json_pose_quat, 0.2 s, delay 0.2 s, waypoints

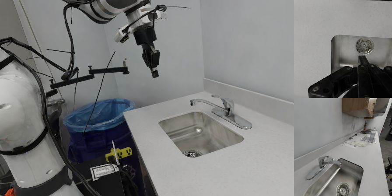R 390 173 312, 7 -9 -99, -3 100 -9, 0. Camera 190 -454 441, 23 92 -31, 94 -29 -16
{"arm": {"position": [0.390, 0.173, 0.312], "rotation": [0.036, -0.017, 0.998, -0.044], "gripper": 0.000}}

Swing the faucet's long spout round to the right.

{"arm": {"position": [0.429, 0.203, 0.293], "rotation": [0.061, -0.007, 0.998, -0.034]}}
